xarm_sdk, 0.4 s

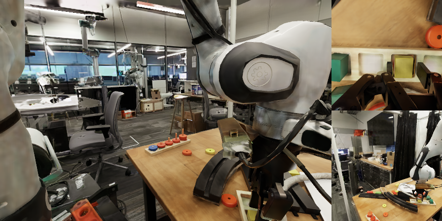R 381 -195 31, -8 10 -99, 80 60 -1, 38. Camera 61 -295 305, 63 75 -21, 76 -65 -3
arm.set_servo_cartesian([381.3, -195.5, 30.5, -179.7, -7.2, 127.0])
arm.set_gripper_position(388)

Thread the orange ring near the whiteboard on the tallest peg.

arm.set_servo_cartesian([410.3, -194.0, 84.9, -179.8, -6.1, 134.7])
arm.set_gripper_position(414)
